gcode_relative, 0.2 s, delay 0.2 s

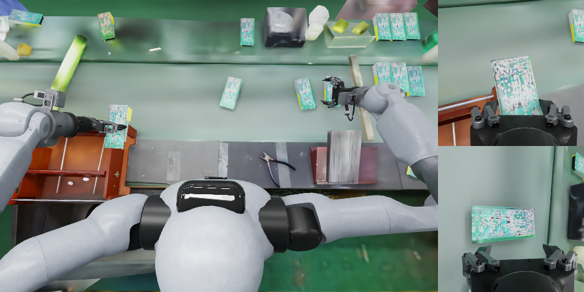R 542 -478 86, 57 22 -80, 79 12 60, 89. L 315 366 226, 32 -29 -90, -26 -94 21, 71. Camera 59 -9 934, 25 0 -97, 1 -100 0

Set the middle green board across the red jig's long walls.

T1 G91 G1 X-3.4 Y5.1 Z-1.5 A-3.8 B0.7 C7.5 S89.8
T2 G91 G1 X-11.2 Y19.9 Z-1.0 A0.1 B0.9 C0.4 S54.5
